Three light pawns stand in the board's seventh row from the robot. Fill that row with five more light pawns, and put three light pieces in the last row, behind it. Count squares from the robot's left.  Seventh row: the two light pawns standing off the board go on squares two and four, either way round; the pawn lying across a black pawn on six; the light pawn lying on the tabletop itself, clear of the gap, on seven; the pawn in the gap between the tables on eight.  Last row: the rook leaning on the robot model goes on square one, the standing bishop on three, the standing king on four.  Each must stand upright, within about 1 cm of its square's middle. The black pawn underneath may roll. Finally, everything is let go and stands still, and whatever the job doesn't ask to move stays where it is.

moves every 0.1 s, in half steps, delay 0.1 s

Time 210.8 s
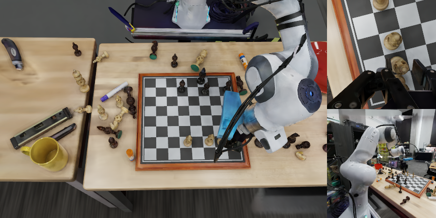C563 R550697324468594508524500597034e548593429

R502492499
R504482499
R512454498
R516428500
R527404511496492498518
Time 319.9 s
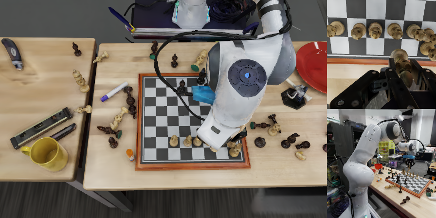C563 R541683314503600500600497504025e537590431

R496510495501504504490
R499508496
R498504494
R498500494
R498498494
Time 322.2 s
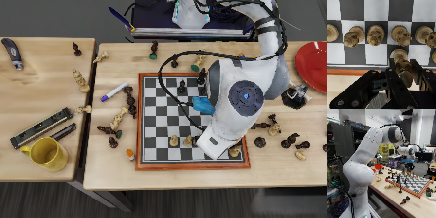C563 R541696313499600503600501502025e538595427

R498510501
R498506501
hold
hold
hold
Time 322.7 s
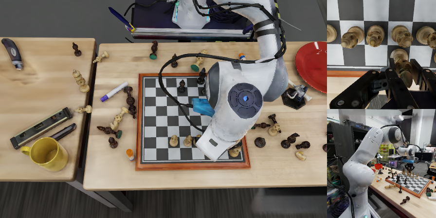C563 R541697313499600503600501502025e538595426

R500500503498500501514
R500500503498500501513
R500502506498500501513
R500502506500500500505
R498500507
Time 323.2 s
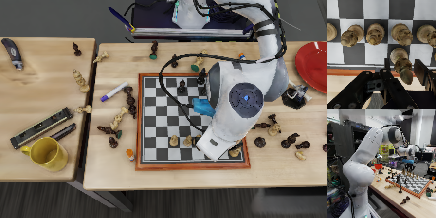C563 R541698313498600502600502502038e539595426

R500498506
R500498506
R501496504
R501496504
R501496504
R500496503
R501488502
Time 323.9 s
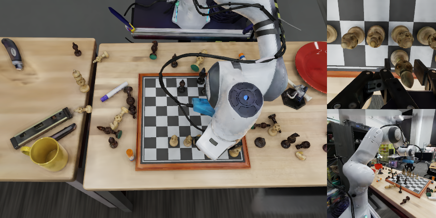C563 R541698313498600502600502502038e539595426

R500478500
R502452499
R501428502
R501388504504506499510
R501358504504512499510
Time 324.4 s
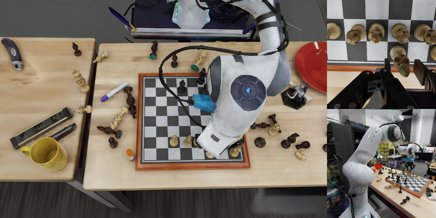C563 R541691313498600501600502501039e538592429

R493344504505522496507
R484342506506528495500
R458372512508528494500
R439402518506528492500
R405454528507530489500
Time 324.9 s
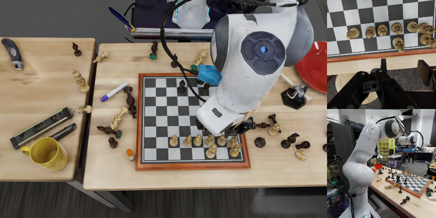C563 R536663315498600502599502488047e537587434

R382490537508532488500
R366526545508534488500
R361550555508536488500
R365564557508538488500
R368568554505538488500
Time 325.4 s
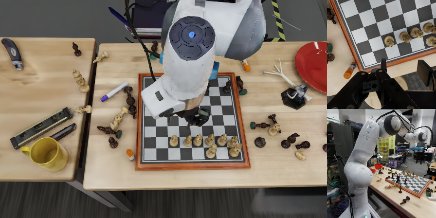C563 R509662322502600505594500467047e530585437

R369570550504538489500
R370570547504538489500
R369570543504538489500
R366572537502536490500
R362572532504536492500
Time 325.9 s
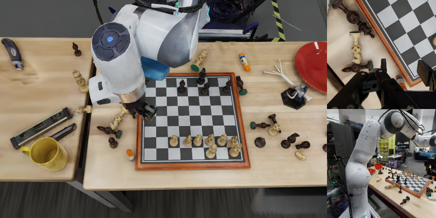C563 R480674335507599509583499445047e522585438

R360570529504536492500
R357564526504538492500
R352558523504538492500
R355550518505536493500
R361546515506532492500
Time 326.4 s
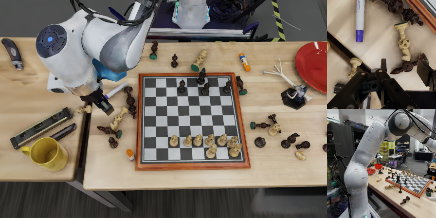C563 R451686346511599510567500426047e512591436

R381540511506526492500
R396538507506522492500
R421538499504516492500
R438538495502510493500
R461534488500504494500
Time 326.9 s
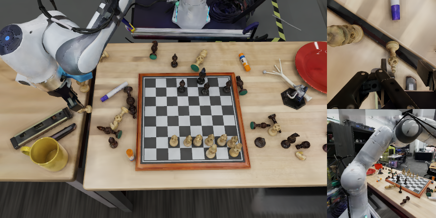C563 R430692353514598511555501417047e501600432

R480530486500500494500
R496520483499500493500
R500514482499498493500
R503508482499498493500
R503506485499498493500
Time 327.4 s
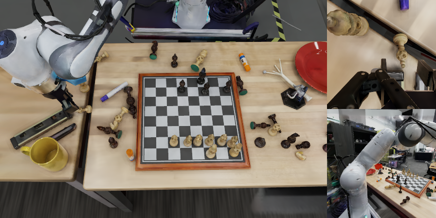C563 R425696354514598511553502416047e498604431

R504508486499498493500
R504508486499500493500
R500506487
R497502487
R495496488
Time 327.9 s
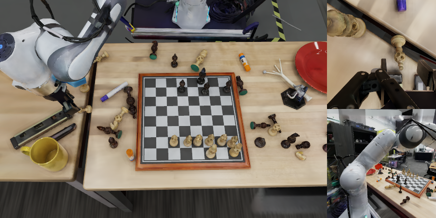C563 R426697353517598512553501415047e497606430

R496494493
R499494496
R502496499
hold
hold
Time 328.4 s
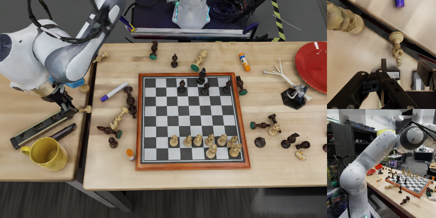C563 R425697352517598511553501415047e496608429

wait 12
R503506503
R505514503498498501500
R507530505497498505500
R505538503495498507500
R510540505495498507500
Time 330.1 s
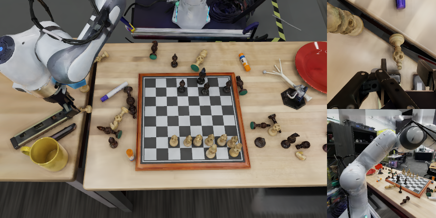C563 R426700352517598511554500416047e497607430

R510532505496498508500
R508524504498498507500
R505518503
R503516503
R500516503
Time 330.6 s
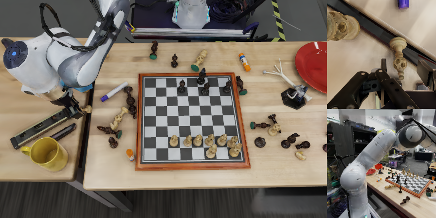C563 R428706353515598509554500416047e498606430

R498512501
R497512500
R497512500
R497508497
R497506497
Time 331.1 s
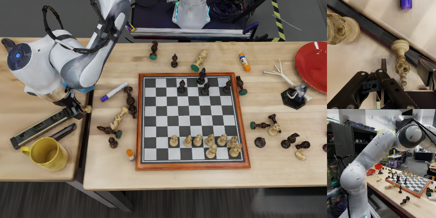C563 R428709354515598509554500416047e498605430

R496502495
R495500497
R495500497
R495500497
R496500498
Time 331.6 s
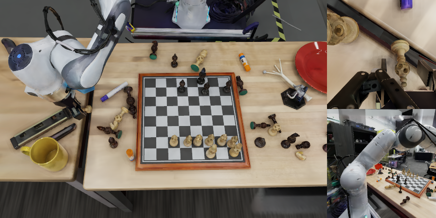C563 R428709354514599509555500416047e498605430

hold
hold
R495498504
R495498504
R497500503
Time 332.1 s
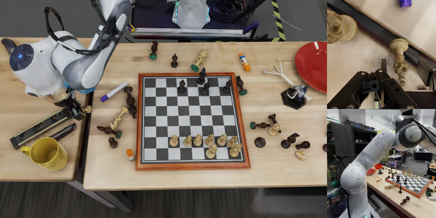C563 R428709353513599509555500416047e499605430

hold
hold
hold
R498500501500500500460
R498500501500500500460
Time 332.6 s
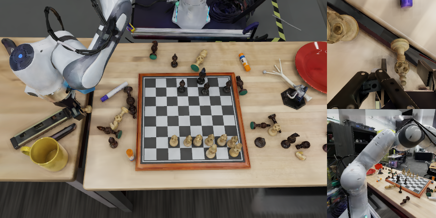C563 R428709353513599509555500416045e499605429

R498500501500500500460
R500500500500500500467
R500500500500500500477
R502500499500500500479
R502500499500500500479
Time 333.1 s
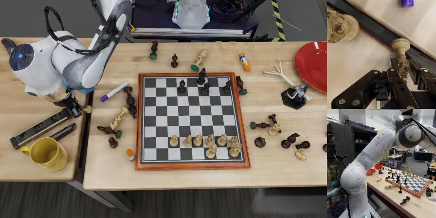C563 R427709354513599509555500416021e500604430

R502500499500500500479
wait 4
R499490498
R496480495
R501456489
R506432482
R537416466494500508490
R568400450487502516490
R607408444479504531490
R635430446474504540490
R653446455471506546490
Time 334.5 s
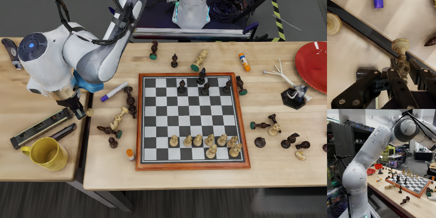C563 R435696343501600501557500418021e508596433

R661454464468506548490
R657454469465508548490
R651452472463508547490
R640452471464506544490
R629452467465506540490
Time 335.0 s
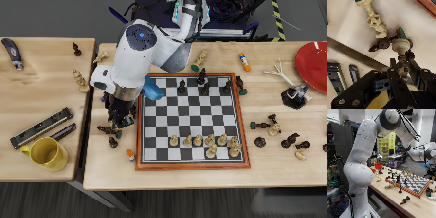C563 R465686330467592480557503418021e529581442

R611460467470506533490
R594466465475508526490
R568482466483508517490
R548496467488508510490
R518506477492508506490
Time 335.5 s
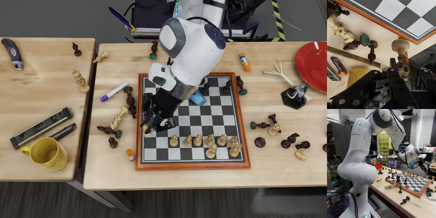C563 R489682324451580466557501418021e540578447

R496512483497508505490
R483506486497508505490
R480500486497508505490
R481494484495506504490
R483490483495506504490
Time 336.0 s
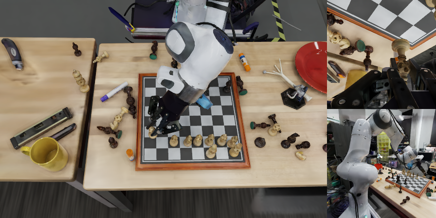C563 R492684324449579466556501417021e542579446

R483490483497506503490
R485490482497506503490
R486492483497504503490
R490496485
R495500491
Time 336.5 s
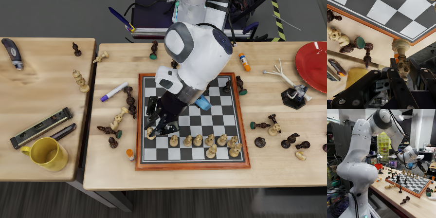C563 R491683322448578466555500416021e542579445

R496500495
hold
hold
R501500504
R501500504
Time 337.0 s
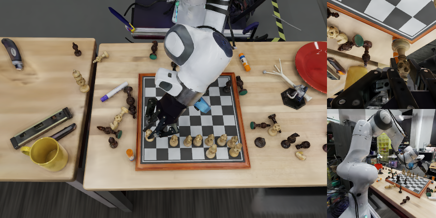C563 R490683321447578466554500416021e542580444

R501500504
R501500504
R501500504
R501500504
R501500504
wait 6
R503508503
R503518503
R503536503500500497490
R501546502
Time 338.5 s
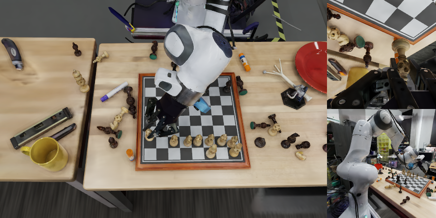C563 R490684322447578467554500416021e542580444

R502552496499500496490
R501548492498500494490
R500542487496500495490
R500536487495498497490
R501532486495498497490
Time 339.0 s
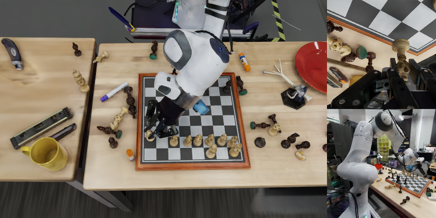C563 R490691323448580468553501415021e543582441

R500532487
R500528487
R500528487
R500526487
R501522489
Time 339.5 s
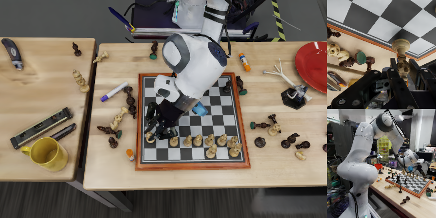C563 R490694323449580468554501416021e543583440

R500518487
R500514487
R500512487
R500510487
R500510487
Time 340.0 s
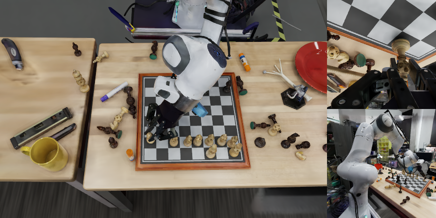C563 R490695323449580468554500416021e544584439

R499510490
R499508493
R499502493
R500498494
R499496496
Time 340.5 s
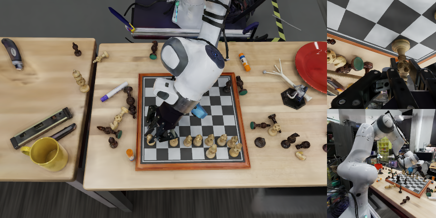C563 R490697322450580467554498416021e544585438

R497496497
R499496498
R497498500
hold
hold
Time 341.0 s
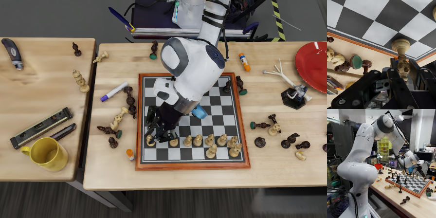C563 R490697322450580466554498416021e544585438

hold
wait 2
R501500502500500500514
R501500502500500500514
R501500502500500500514
R501500502500500500506
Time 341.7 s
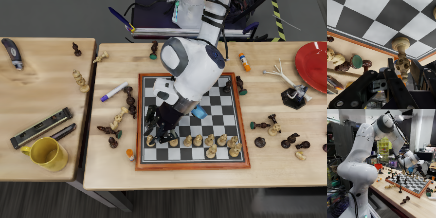C563 R490697322450580466554498416032e543585438

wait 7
R503490503
R507482505
R509452508
R513422510
R509382516506502495520
R502354521511500491520
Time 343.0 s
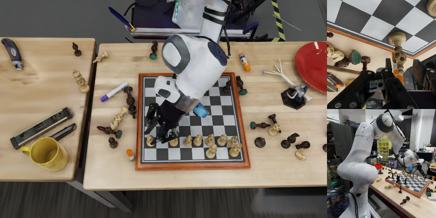C563 R491692321450579465554497416036e543583440

R483356538514498483516
R464372554518498477507
R432414581519496473500
R409452597521496469500
R394488613523496468500
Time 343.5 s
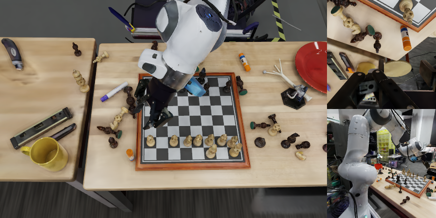C563 R483668327457586472551498414054e535574453

R389514623523496465500
R390526624523494462500
R390528621522494463500
R388522618520494462500
R387514614519494463500
